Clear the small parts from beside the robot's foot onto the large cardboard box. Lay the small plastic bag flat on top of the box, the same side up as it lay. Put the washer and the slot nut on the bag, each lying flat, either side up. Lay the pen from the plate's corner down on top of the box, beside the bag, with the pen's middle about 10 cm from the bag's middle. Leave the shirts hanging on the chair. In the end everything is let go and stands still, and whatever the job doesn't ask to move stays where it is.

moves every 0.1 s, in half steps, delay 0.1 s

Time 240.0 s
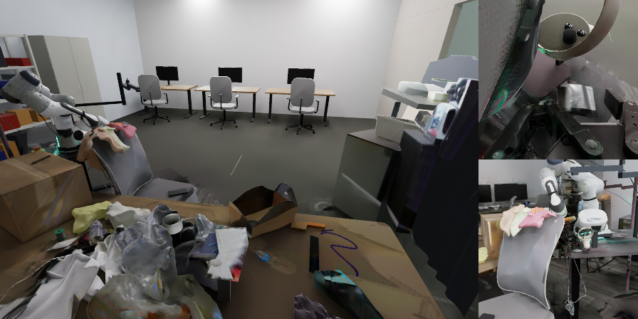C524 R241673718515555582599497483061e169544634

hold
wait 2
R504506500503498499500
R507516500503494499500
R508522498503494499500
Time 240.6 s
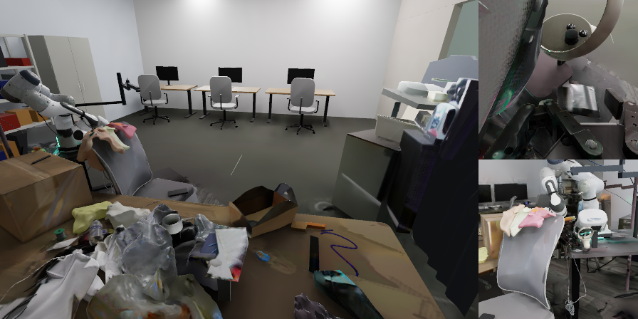C524 R241673718514555582599498484061e170543634

R509528496
R508530498
R508528498
R507526500
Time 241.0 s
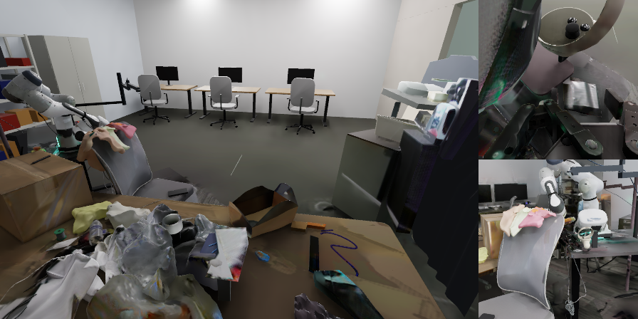C524 R241675718512556582599499487061e172544634

R508524498
R510524499
R510524499
R510526499
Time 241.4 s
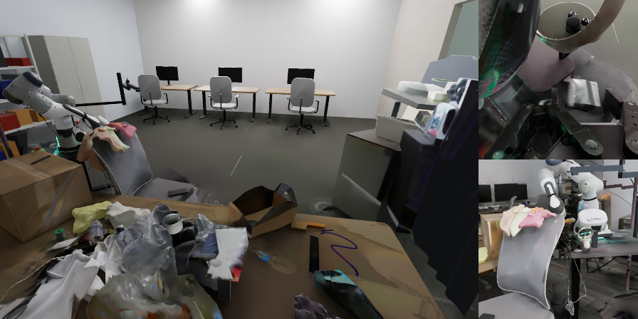C524 R241676718512555582599499487061e173545634

R508528498
R508534498
R508540498
R508546498
R508550498
R506556497
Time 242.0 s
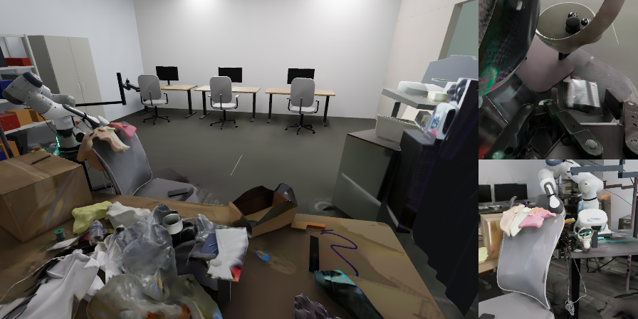C524 R241676718511555583599499487061e173546633

R506560497e521558480
R506564497
R506564497499504497482
R506562497497504498482
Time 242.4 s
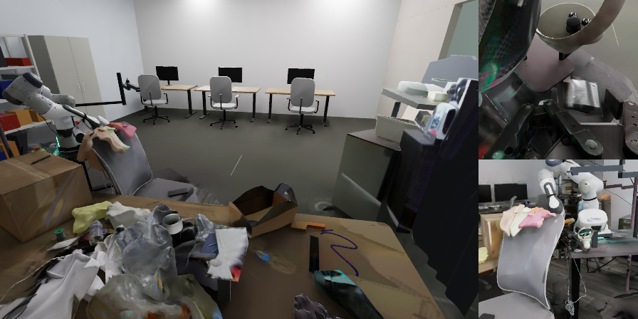C524 R241676718511554584599498488060e173546633

R505560496497504498485e524558479
R503560495497504498494e522558478
R503560495497504498495
R502556492497504498495e522558478
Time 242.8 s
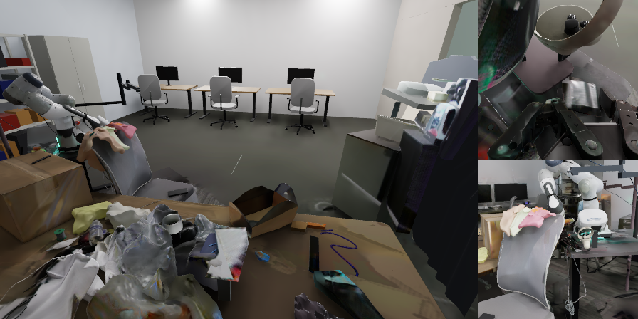C524 R242676718511553584599498489048e173546633

R502554492497504498495
R502554492496504500490e522558478
R502554492496506500490e522558478
R502554492496506500490e522558478
R502554492496506500490e521558480
R502554492496506500490e521558480
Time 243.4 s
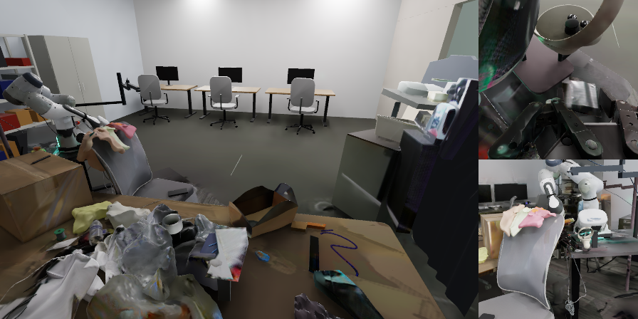C524 R242676718510553584599498489048e173546633

R502554492496506500490e521558480
R502552492497506498490e521558480
R502550492497506498490e521558480
R500500500500500500490
hold
R500498500
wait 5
R504496493
R511496485
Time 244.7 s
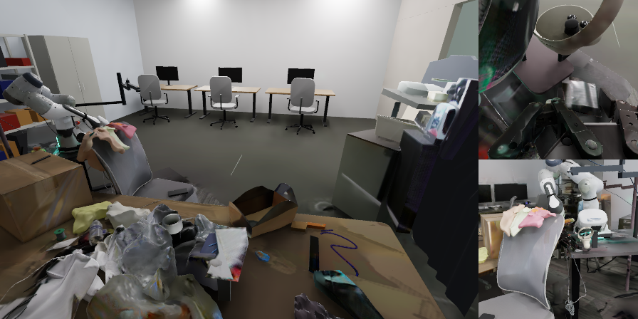C524 R242676718510554584599498489048e173546633

R516490477
R521486468
R507470456498502503490
R493454445495504504490
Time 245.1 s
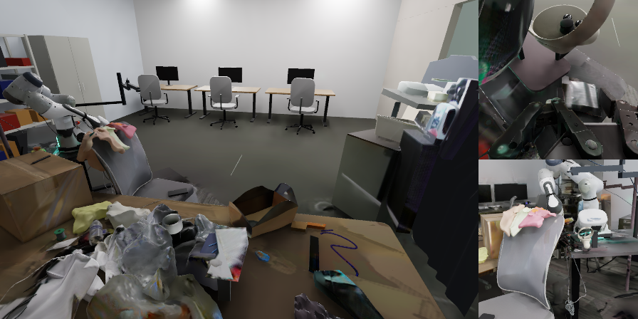C524 R243674716510554584599498490048e172543635

R468434424493504508490
R450422403490504508490
R431418381490502508490
R420418367490500508490
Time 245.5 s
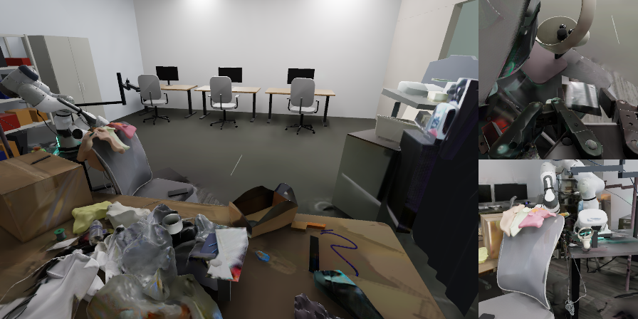C524 R241666706509556583599500489048e165535640

R417422356491496507490
R420424351494494503490
R429426345496490500490
R434426339497488498490
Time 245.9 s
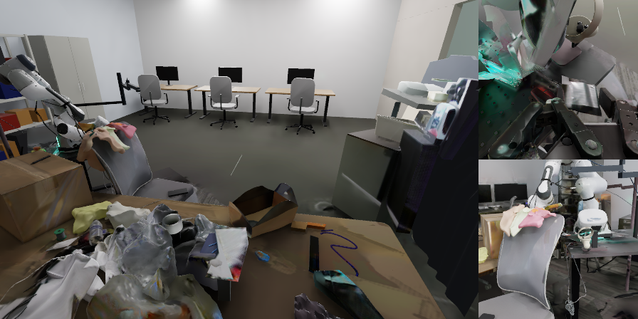C524 R227653683504559581599506491048e155519654

R438426336498488496490
R443426337499488495490
R444428335501488491490e469512493
R442432334503488490490e464528474
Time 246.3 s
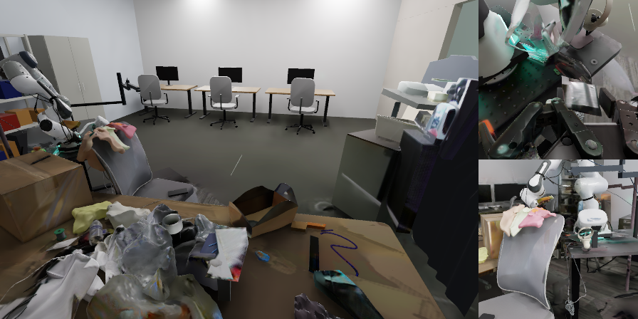C524 R217644663498560580600508496048e153515659

R441436331505490487490
R444440330508490486490
R446446331512490484490
R448452331515490483490
